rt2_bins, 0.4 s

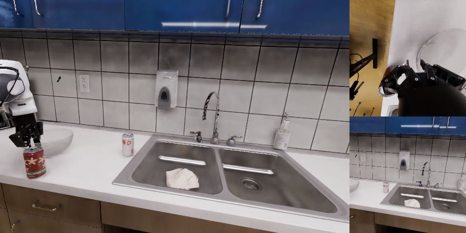R 555 304 71, 14 1 -99, 96 23 14, 44. Camera 27 -340 384, 97 11 -23, 13 -99 6

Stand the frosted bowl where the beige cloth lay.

0 128 128 129 128 128 128 254
